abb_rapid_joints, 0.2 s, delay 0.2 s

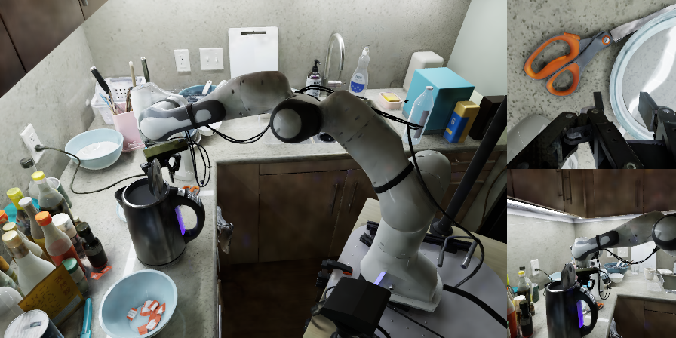R joints -8 58 24 -55 -16 105 41, 753 76 228, -10 6 -99, 48 88 0, 40. Camera 51 690 984, 39 -68 -62, -87 -49 0
MoveAbsJ [-8.2,58.3,24.0,-54.9,-16.1,105.1,40.6], vmax, fine, tool0;
g_MoveTo 40.1;

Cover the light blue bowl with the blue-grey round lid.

MoveAbsJ [-7.6,58.6,23.5,-53.9,-16.0,104.5,38.5], vmax, fine, tool0;
g_MoveTo 40.4;
